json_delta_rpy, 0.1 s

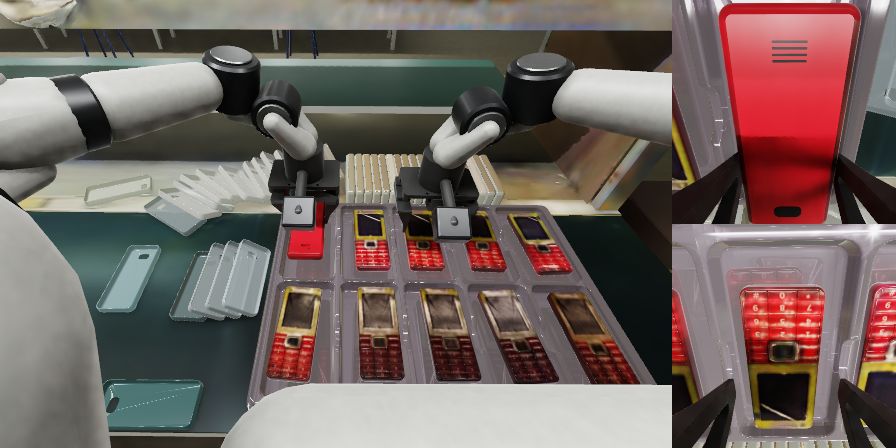R 434 -83 115, -1 0 -100, 2 100 0, 66. L 458 108 112, 0 0 -100, 2 100 0, 55. Base. Camera 63 61 500, 70 0 -72, 0 -100 0

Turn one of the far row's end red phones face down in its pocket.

{"right": {"position": {"x": 1.3, "y": -0.5, "z": -0.6}, "rotation": {"roll": 0.0, "pitch": -0.3, "yaw": 0.0}, "grip": 0.74}, "left": {"grip": 0.50}}
